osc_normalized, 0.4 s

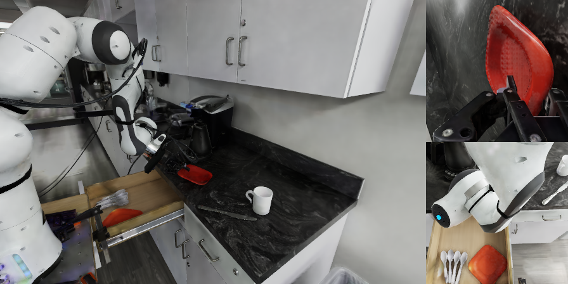R 552 254 38, 69 -39 -61, -50 34 -79, 28. Camera 178 -562 545, 51 78 -37, 84 -54 2

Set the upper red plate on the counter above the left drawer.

[-0.145, 0.082, -0.021, 0.000, 0.000, 0.000, 0.36]
